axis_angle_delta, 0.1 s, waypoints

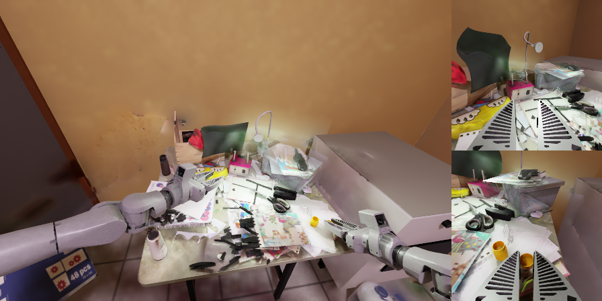R 497 -376 33, 79 21 -58, 25 -97 0, 26. L 608 79 149, 78 -55 -30, -58 -81 1, 43. Base. Camera 49 31 648, 83 1 -55, 3 -100 2

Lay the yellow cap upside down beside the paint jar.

right position: 0.0 -0.1 -0.2; rotation: 0.93 0.30 0.19 0.3; gripper: 1.6
left position: 0.2 0.2 0.1; rotation: 0.31 -0.14 0.94 0.9; gripper: 4.4
base: -0.1 0.0 0.1
